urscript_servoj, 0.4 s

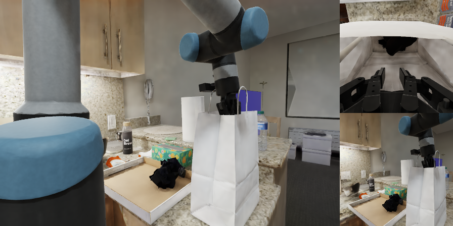R joints -196 -88 115 -120 -99 -104, 482 -38 294, -1 -16 -99, 100 -4 0, 28. Camera -49 -235 386, 75 66 -8, 66 -75 -2
servoj([-3.4212, -1.5275, 2.0135, -2.0931, -1.7220, -1.8141])
rq_move(171)

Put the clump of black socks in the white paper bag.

servoj([-3.4077, -1.5733, 1.9315, -1.9607, -1.7224, -1.8004])
rq_move(0)
